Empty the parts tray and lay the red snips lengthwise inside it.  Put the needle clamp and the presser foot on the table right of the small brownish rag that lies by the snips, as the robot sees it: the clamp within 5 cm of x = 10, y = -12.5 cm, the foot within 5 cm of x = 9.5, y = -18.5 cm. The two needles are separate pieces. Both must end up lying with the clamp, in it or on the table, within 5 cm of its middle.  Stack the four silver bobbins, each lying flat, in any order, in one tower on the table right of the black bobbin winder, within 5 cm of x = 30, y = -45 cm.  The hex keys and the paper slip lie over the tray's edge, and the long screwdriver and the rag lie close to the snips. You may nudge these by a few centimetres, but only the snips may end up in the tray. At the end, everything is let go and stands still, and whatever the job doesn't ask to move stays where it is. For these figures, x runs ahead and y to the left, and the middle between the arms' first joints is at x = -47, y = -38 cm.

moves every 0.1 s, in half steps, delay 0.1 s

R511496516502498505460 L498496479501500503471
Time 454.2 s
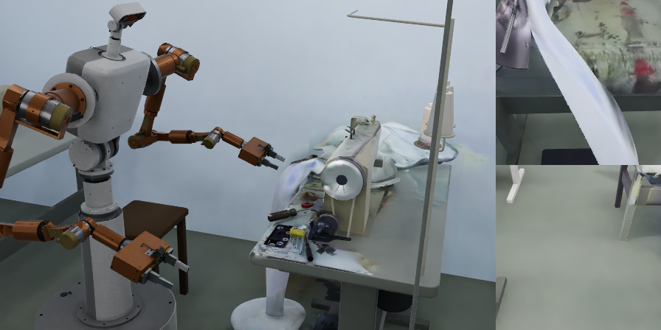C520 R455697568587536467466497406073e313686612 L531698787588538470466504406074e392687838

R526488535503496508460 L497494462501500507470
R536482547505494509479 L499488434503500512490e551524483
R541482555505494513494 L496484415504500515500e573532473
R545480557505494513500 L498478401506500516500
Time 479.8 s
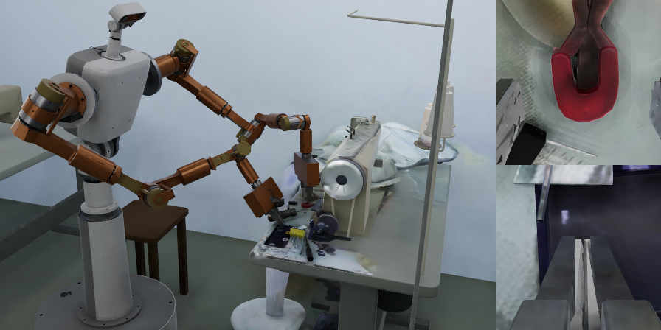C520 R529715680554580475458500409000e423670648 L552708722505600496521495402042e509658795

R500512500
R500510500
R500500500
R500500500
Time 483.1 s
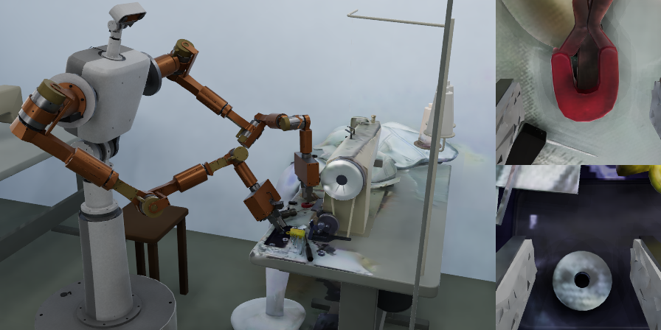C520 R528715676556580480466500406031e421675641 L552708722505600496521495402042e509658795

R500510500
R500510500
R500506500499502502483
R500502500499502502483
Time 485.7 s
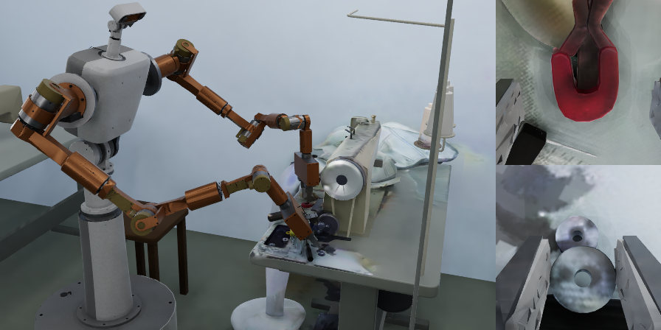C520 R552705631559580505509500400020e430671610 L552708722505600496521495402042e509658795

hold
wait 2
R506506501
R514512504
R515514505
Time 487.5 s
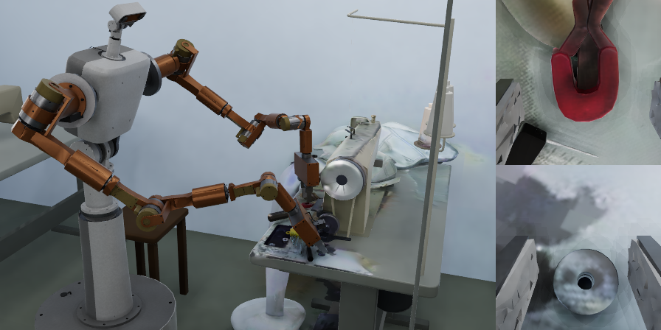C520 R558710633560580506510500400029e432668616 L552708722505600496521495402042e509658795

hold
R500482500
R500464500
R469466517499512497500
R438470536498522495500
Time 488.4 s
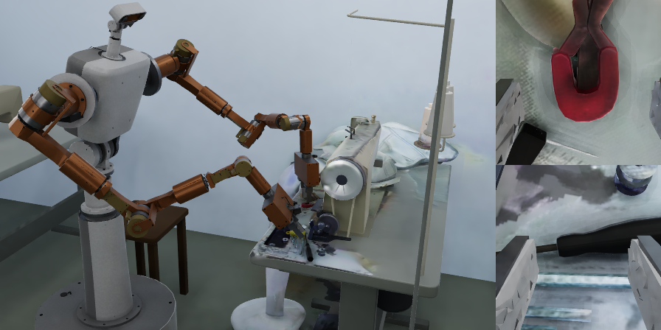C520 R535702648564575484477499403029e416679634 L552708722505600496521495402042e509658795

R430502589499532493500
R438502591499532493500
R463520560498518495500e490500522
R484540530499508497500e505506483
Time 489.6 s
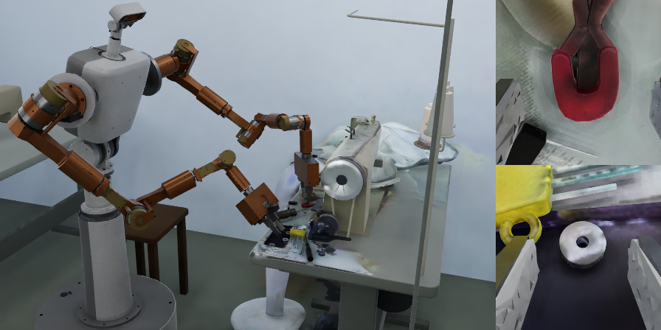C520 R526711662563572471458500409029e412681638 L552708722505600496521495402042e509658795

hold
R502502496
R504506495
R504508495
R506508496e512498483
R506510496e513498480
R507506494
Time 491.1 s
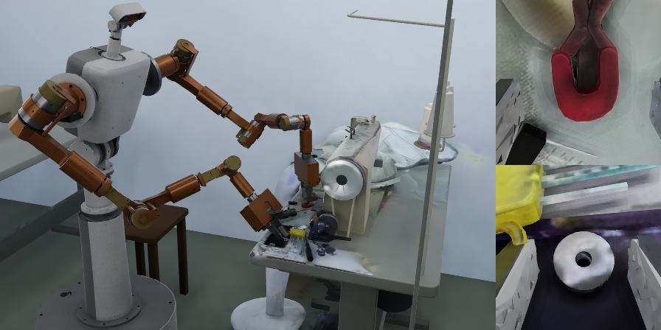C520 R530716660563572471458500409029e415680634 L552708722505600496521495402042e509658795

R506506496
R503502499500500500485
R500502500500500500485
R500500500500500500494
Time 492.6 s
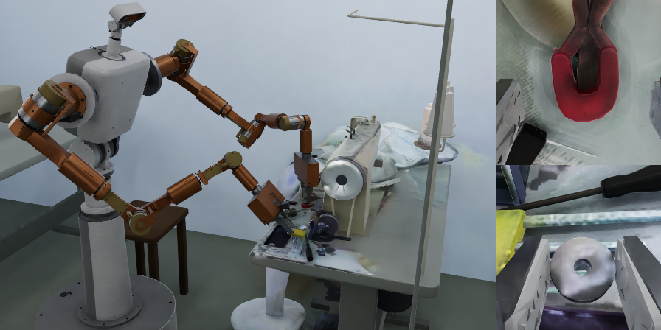C520 R538702644568572491487499401020e419679616 L552708722505600496521495402042e509658795

R550484411501460498500e506492417
R546486420501464498500e508486438
R537498455500480500500
R527512483500494500500
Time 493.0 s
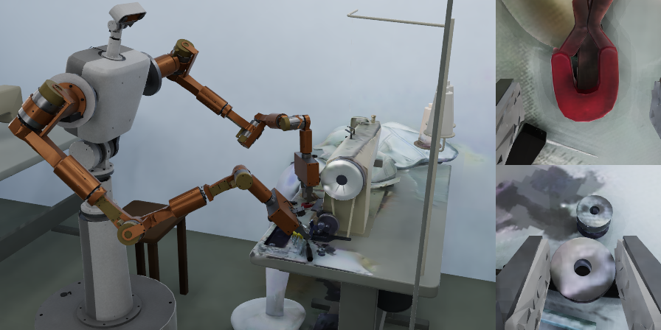C520 R547701630569572504507499400020e421678603 L552708722505600496521495402042e509658795

R520510500
R515510500e505498524
R509506500e501500522
hold
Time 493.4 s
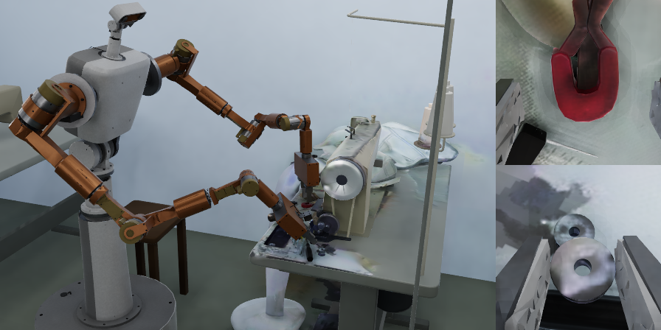C520 R550702631569572506509500400020e423677604 L552708722505600496521495402042e509658795

hold
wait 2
R506504501
R512510503
R514514504
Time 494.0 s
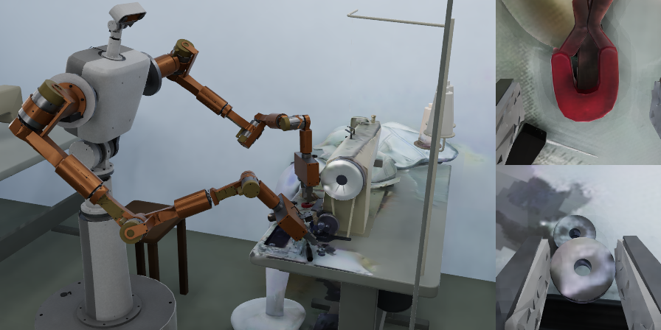C520 R552704631569572506509500400020e423676606 L552708722505600496521495402042e509658795

R516510503
R514512502e507496525
R514512502e504498530
R513512506
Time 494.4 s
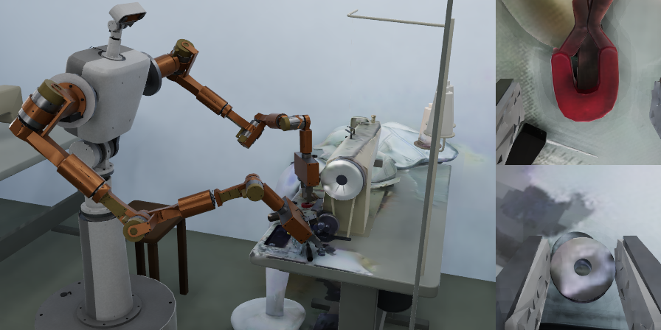C520 R555706632569572506509500400020e425675608 L552708722505600496521495402042e509658795

R514512504
R510512502
R504510502
R500504500500500500514e498502519
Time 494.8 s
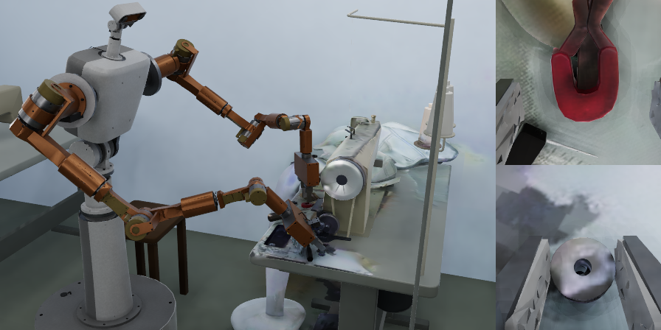C520 R557708632570572506509500400025e425675611 L552708722505600496521495402042e509658795

R500500500499500502509e497502521
hold
hold
hold
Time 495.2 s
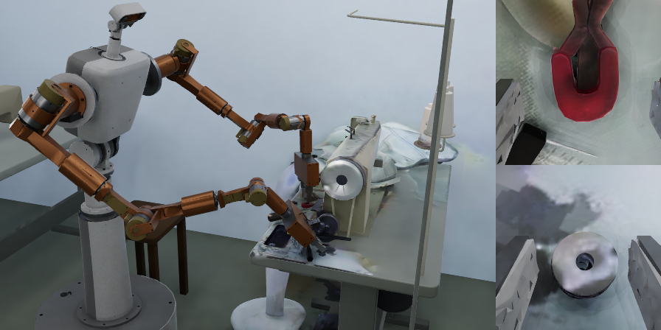C520 R556708632569573506509500400030e425675612 L552708722505600496521495402042e509658795

hold
R500482500
R500466500
R480466511499482502500
R458472525497464503500
R447488531497454503500e481514483
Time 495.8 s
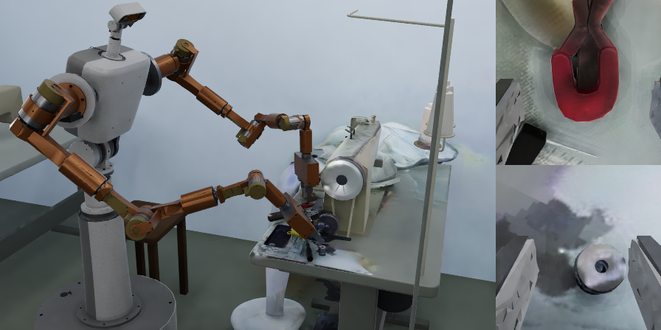C520 R552701635567573515523499403030e425675610 L552708722505600496521495402042e509658795

R439502534498448505500e483512484
R436504535497446507500
R436504535497446507500
R437502533496448505500
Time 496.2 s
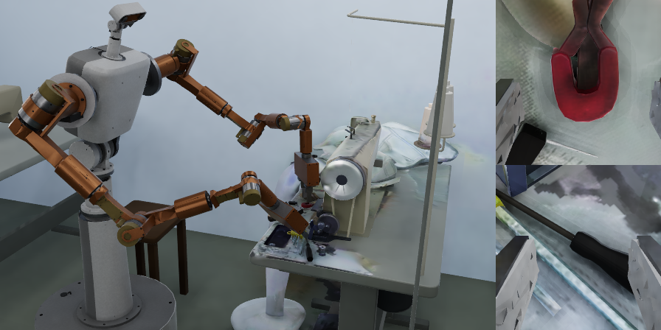C520 R536702644550577540565498424030e423676604 L552708722505600496521495402042e509658795

R436504535496448505500
R437504533497448507500
R439502534497446507500e517486505
R450514530496456505500e511492514
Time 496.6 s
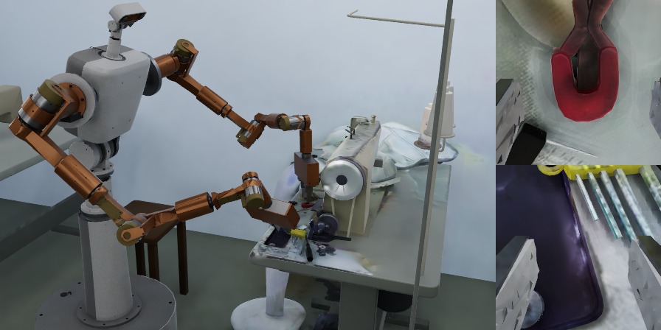C520 R524703651529580552588499452030e424675602 L552708722505600496521495402042e509658795

R458526525498466504500
R478530510499482502500
R496528498
R501522494
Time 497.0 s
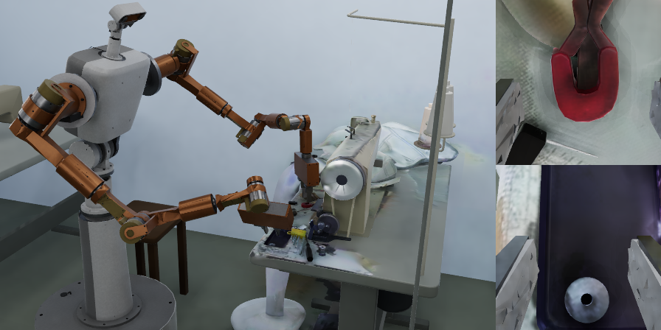C520 R519709654520581555594500466030e425674603 L552708722505600496521495402042e509658795

R501516494
R500508496e499502513
Re499502513
hold
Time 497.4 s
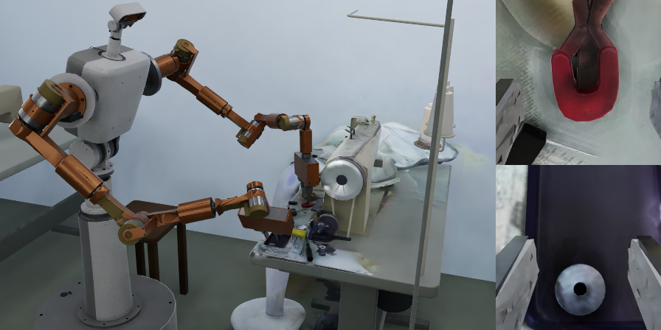C520 R519711653520581555594500466030e424675603 L552708722505600496521495402042e509658795

hold
hold
R500504500
R499510502
R497508501
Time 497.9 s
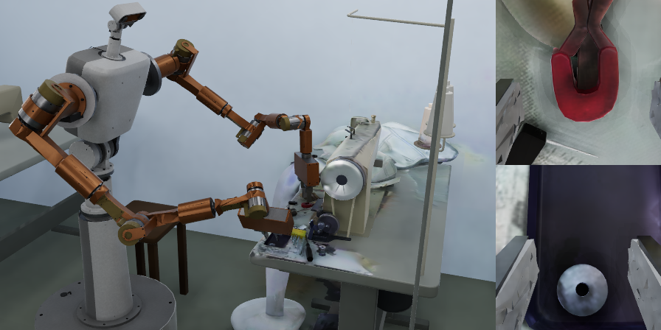C520 R519712653520581555594500466030e424676604 L552708722505600496521495402042e509658795

R498508499
R500512500
R500510500
R501508498e498502514
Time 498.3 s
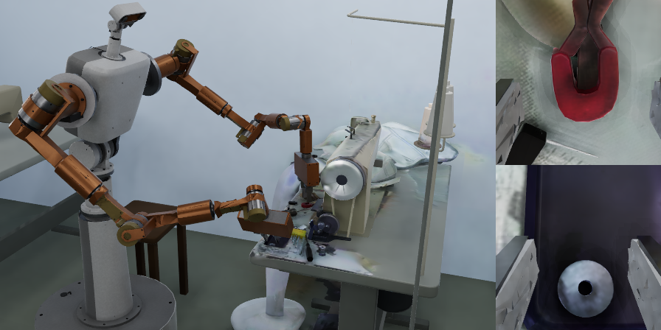C520 R519713653520581555594500466030e423676604 L552708722505600496521495402042e509658795

R500500500
R500500500
R501504498
R499500497
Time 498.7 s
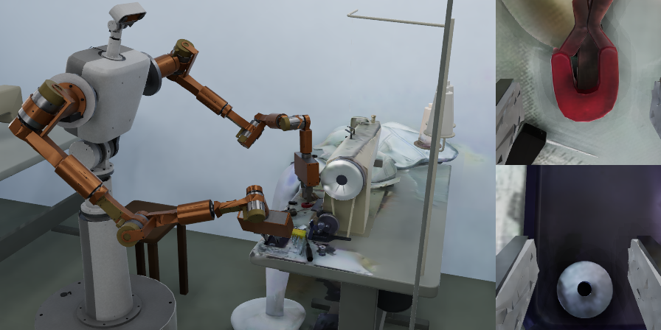C520 R519713653520580556594500466030e423676606 L552708722505600496521495402042e509658795

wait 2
R500500500500500500485
R500500500500500500485
R501502498500500500495
hold
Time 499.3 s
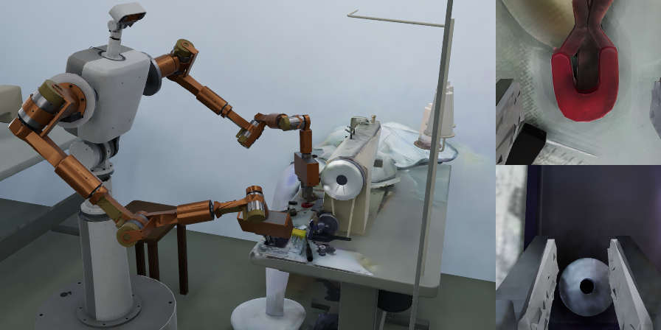C520 R519714653520581555594500466015e423676606 L552708722505600496521495402042e509658795

hold
hold
R503498499500500500513
R505498498500500500514
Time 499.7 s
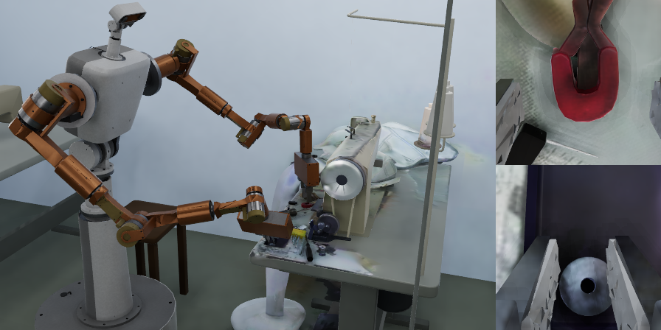C520 R519714653520581555594500466025e423676606 L552708722505600496521495402042e509658795

R504500500
hold
hold
hold
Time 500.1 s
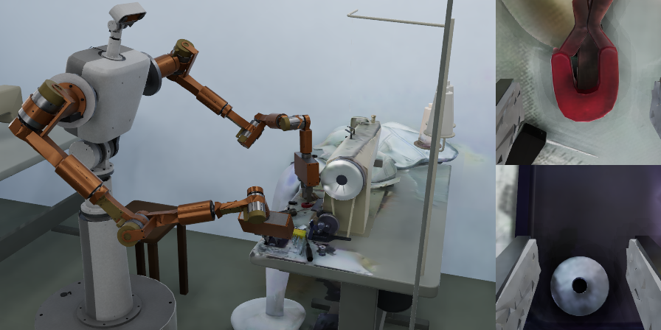C520 R519714652520581555594500466028e423676606 L552708722505600496521495402042e509658795

R499504497
R499510497
R500508500
R501508498
R501510498
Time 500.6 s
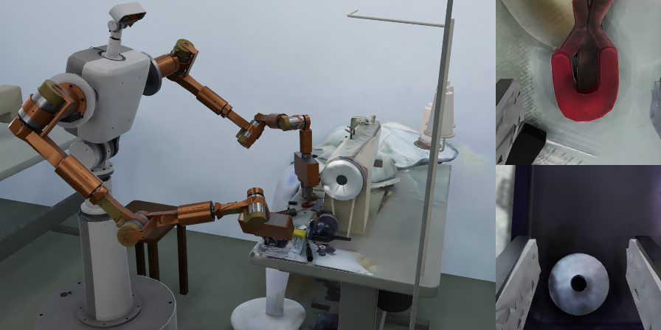C520 R519715652520581555594500466028e423676606 L552708722505600496521495402042e509658795

R501508498
R500504500500500500486
R500502500500500500486e498502514
R500500500500500500494e501500513
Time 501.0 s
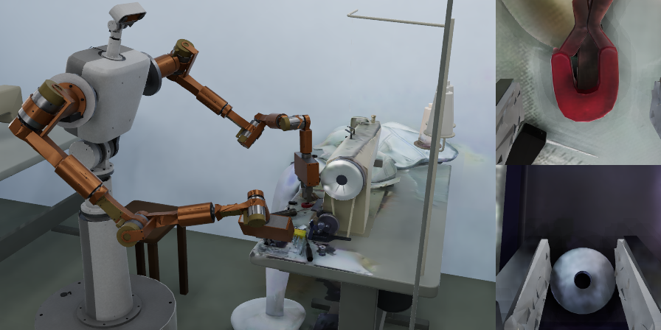C520 R520716651520581555594499466020e423676606 L552708722505600496521495402042e509658795

R499500502500500500494
R500500500500500500494
R500500500500500500504
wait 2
R500482500
R500466500
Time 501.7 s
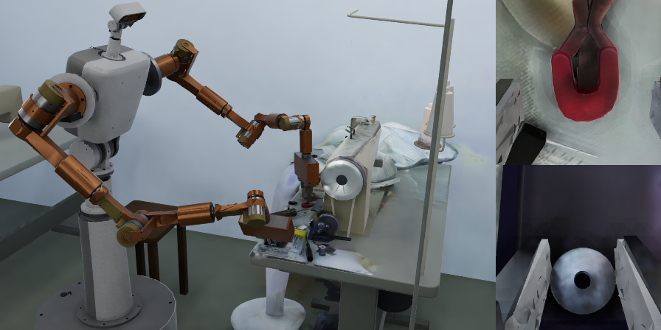C520 R519715652520581555594500466020e424676607 L552708722505600496521495402042e509658795

R513450490500508500500
R526434481500514500500
R540448474500532500500
R549470467500550500500
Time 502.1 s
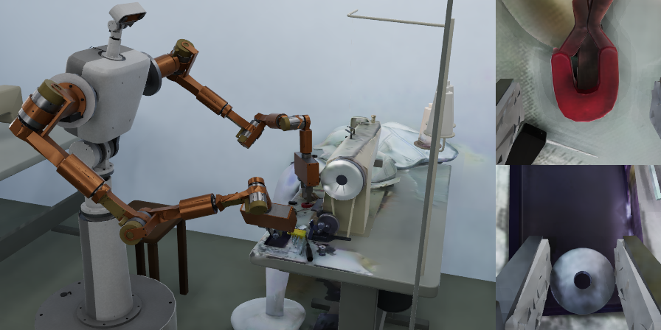C520 R526703647530581550586501448020e425675608 L552708722505600496521495402042e509658795

R548480465499554497500
R548484466499554497500e490510533
R547484468501554498500e496504538
R546484470501554498500
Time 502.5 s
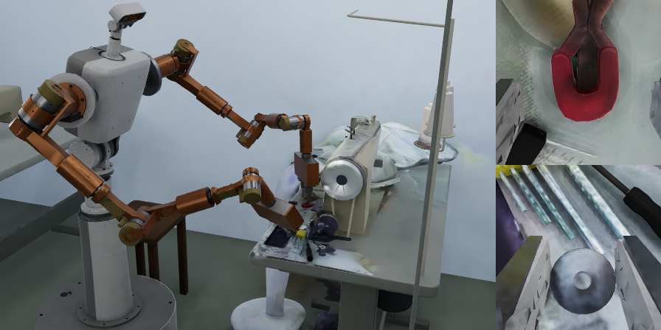C520 R535700640547581536561500421020e425675612 L552708722505600496521495402042e509658795

R547484468500554500500
R547484468500554500500
R544484469499550497500
R540486474499544497500
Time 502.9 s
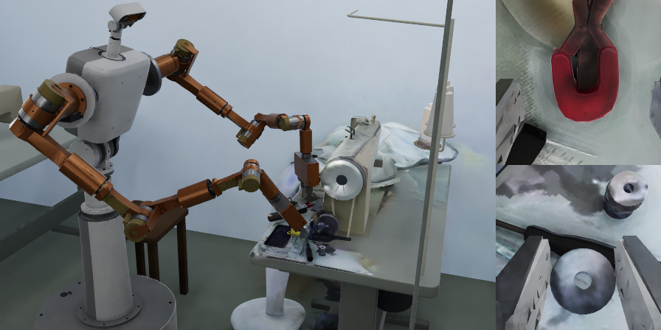C520 R546697632558580511519500402020e427673618 L552708722505600496521495402042e509658795

R534500487500528500500
R530510496500512500500
R521512498
R514510502
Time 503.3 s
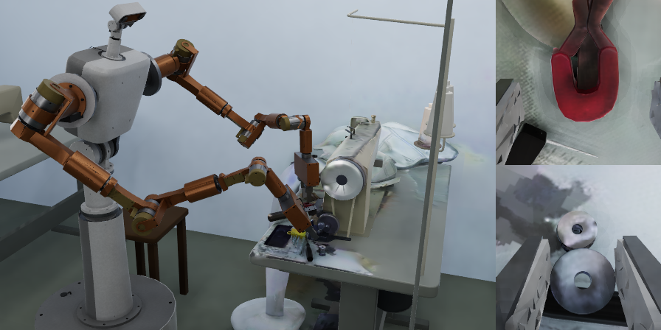C520 R552699631559580506510500400020e429671621 L552708722505600496521495402042e509658795

R508506501
hold
hold
hold
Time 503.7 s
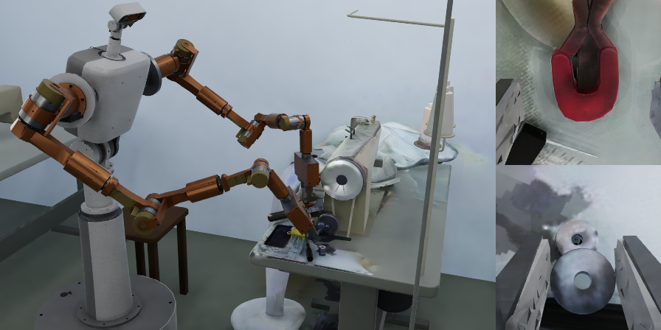C520 R553700631559580506510500400020e430670621 L552708722505600496521495402042e509658795

R505506502
R514512504
R516514503
R516514503
R516514503
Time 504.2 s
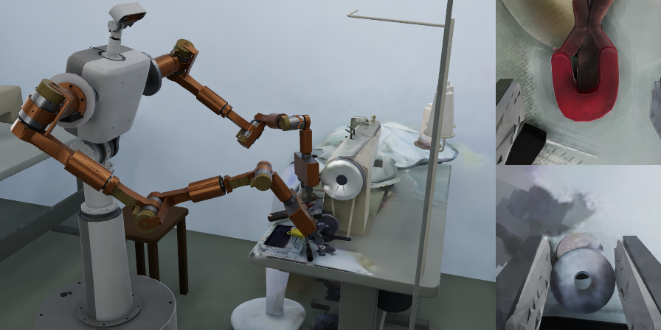C520 R556703632559580506510500400020e432669621 L552708722505600496521495402042e509658795

R516514503
R510512502
R504510500
R503506499500500500514
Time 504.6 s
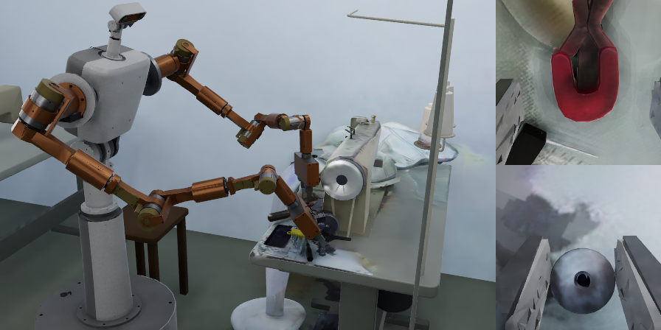C520 R558705632559580506510500400020e433668621 L552708722505600496521495402042e509658795

R500500500498500499509
hold
hold
hold
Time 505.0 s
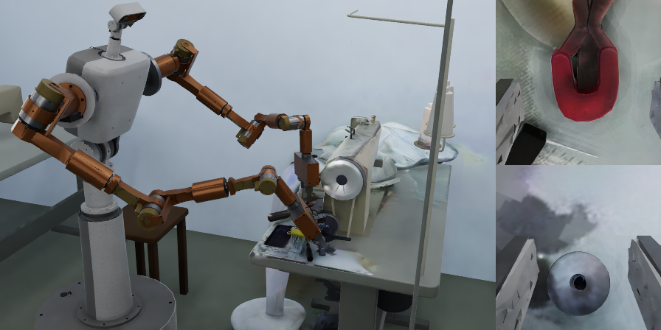C520 R558705632560580505509499400029e433667621 L552708722505600496521495402042e509658795

hold
R500482500 L504508500
R500462500 L509518500
R466458483501502498510 L506518501
R432460466502504496510 L502516501
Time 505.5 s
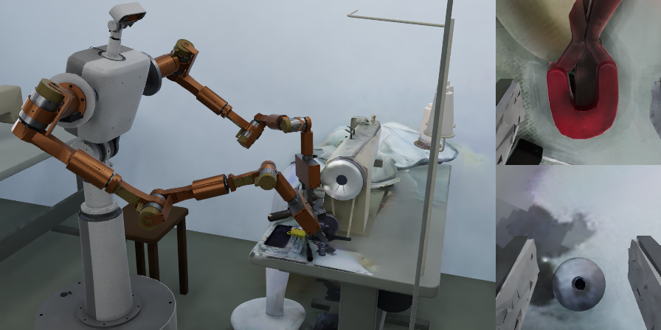C520 R556697631561579505509499400037e430670621 L554711721505600496521495402042e509658795

R410476456500506496500 L500516500
R398484449500506496500 L500516500
R394488447500506496500 L499510502500500500471
R394488447501506494500 L500504500500500500471
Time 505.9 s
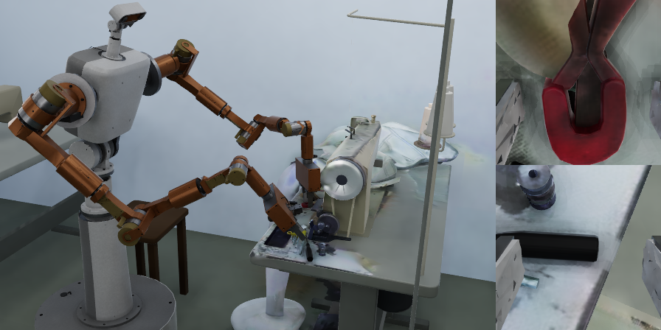C520 R532692619564577502504499400039e414682617 L554714722505600496522495402026e508659795

R399490451500506496500 L500500500500500500488
R406490454500504496500e430536469 L500500500500500500488
R434492466e449524473 L500500500500500500488
R456496476501504498500
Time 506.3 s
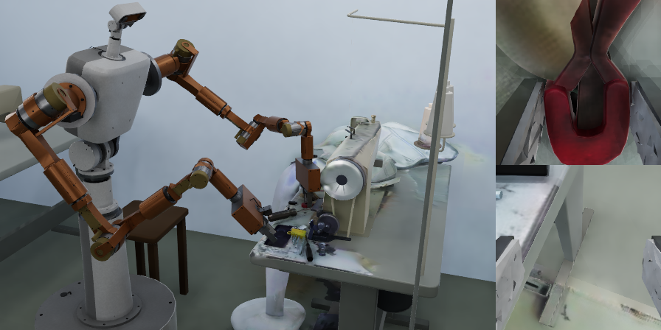C520 R515690610566575500501499400039e402689613 L554714722505600496522495402026e508659795

R478498490
R496500498
hold
hold
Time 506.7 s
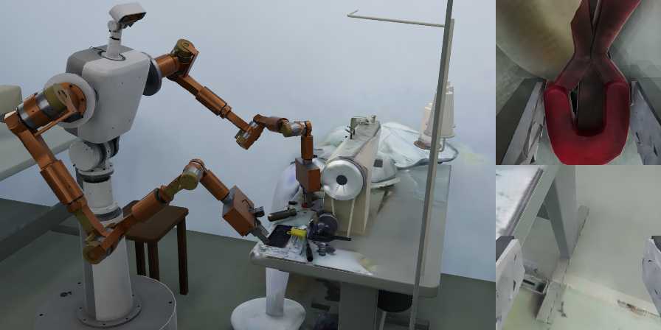C520 R513689610567574500500499400039e400690612 L553714721505600496522495402026e508659795

hold
L493490495
L488478488
L479462482
L475448478
L467450455498486499490
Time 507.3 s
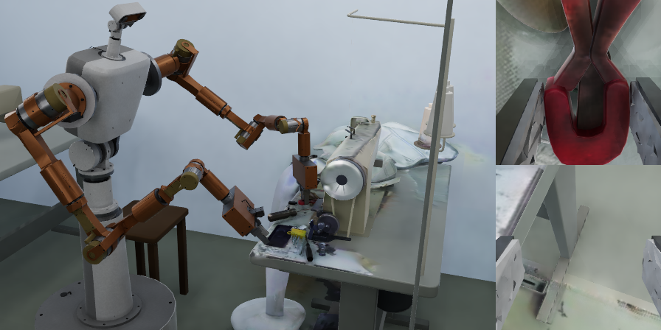C520 R513689610567574500500499400039e400690612 L549707719504600497522496402026e507658791

L462458433496472498490
L456476411497458497490
L456494397495446496490
L454498392495446496490
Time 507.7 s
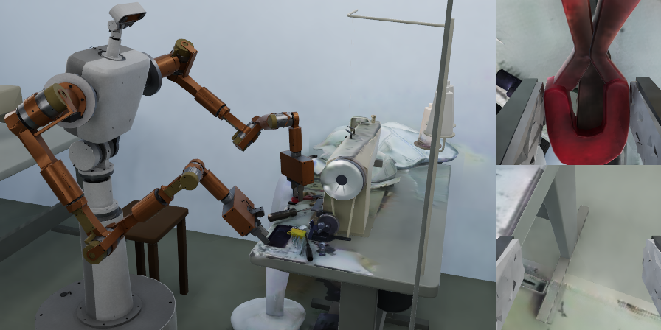C520 R513689610567574500500500400039e400690612 L539702698508600496557492418026e502656774

L454498392495446496490e448492396
L454498392495446496490e447484398
L452498391495446496490
L455496393495446496490
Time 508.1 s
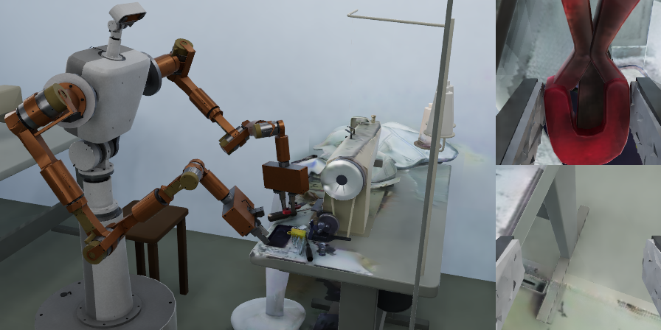C520 R513689610567574500500500400039e400690612 L530702676513599498586488451026e491652753

L455496395495446496490
L463512410497460497490
L472526424498476499490
L484530447498490499490
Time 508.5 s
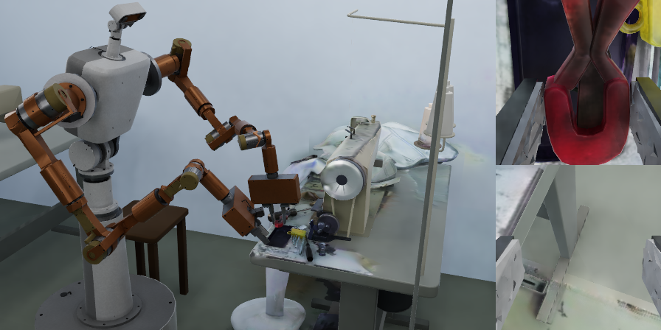C520 R513689610567574500500500400039e400690612 L523706659515599500596486475026e483643739

L492534464
L499526482
L502516496
L500510500
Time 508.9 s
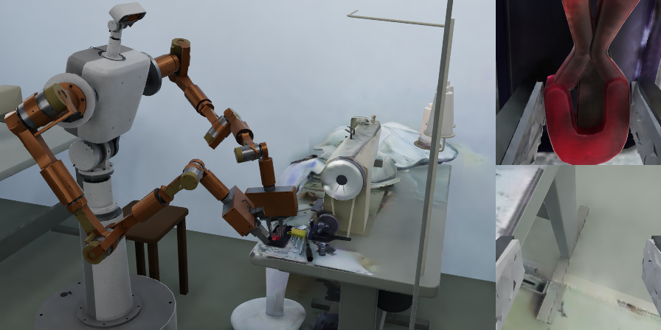C520 R513689610567574500500500400039e400690612 L522712654515599500596485475026e481637733

hold
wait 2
L500502500
L499508502
L497510501
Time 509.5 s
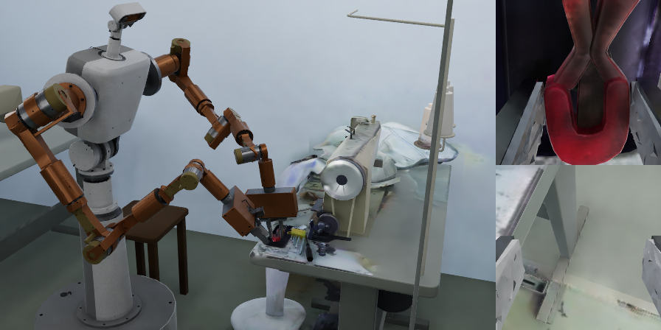C520 R513689610567574500500500400039e400690612 L522712654516599499596485475026e481637733

L497512501
L497512501
L497512503
L497510503
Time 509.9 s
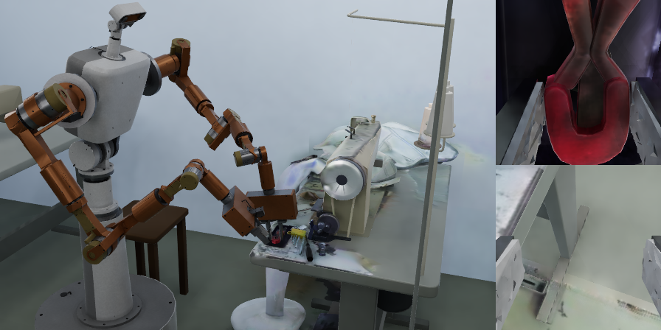C520 R513689610567574500500500400039e400690612 L521715654515599500596485476026e481638734

L497512501
L497512501
L499510502
L499512502e503494499
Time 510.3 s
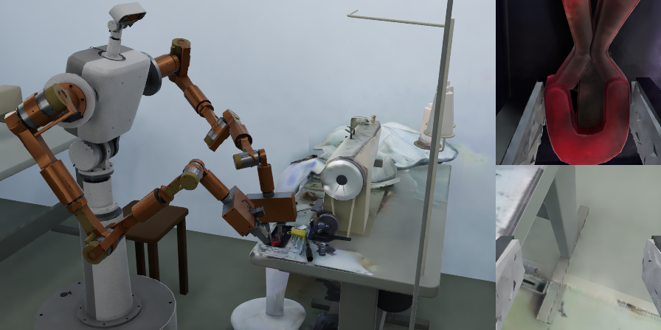C520 R513689610567574500500500400039e400690612 L521717655516599499596485476026e481638734

L500508500e503492497
L502504501500500500514
L500500500500500500508
hold
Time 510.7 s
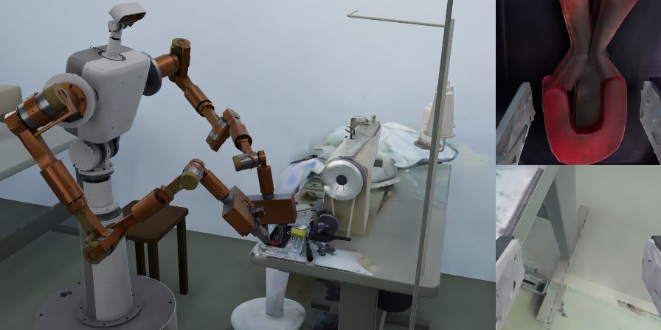C520 R513689610567574500500500400039e400690612 L522718655516599499596484476036e481638734

hold
hold
hold
L497486501
L495470502
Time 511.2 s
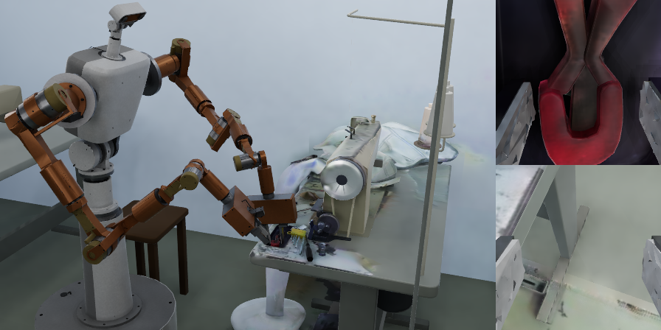C520 R513689610567574500500500400039e400690612 L521717655516599499596484475034e483638735

L491458511503504499516
L487450520503508499516
L473450543506518496500
L467450564511528494500
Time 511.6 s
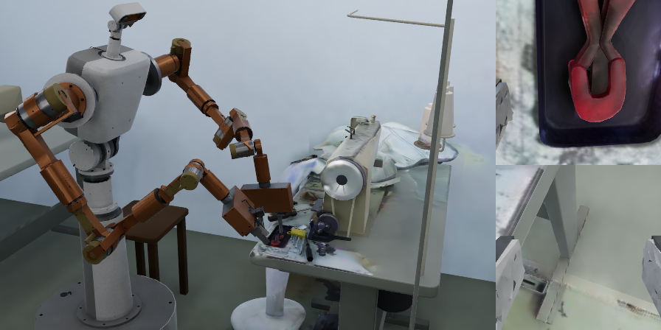C520 R513689610567574500500500400039e400690612 L517706660518598501593484468050e489640742

L465450574513534495500
L464448576511534494500
L466454568511530494500
L472460560511526496500e509524530
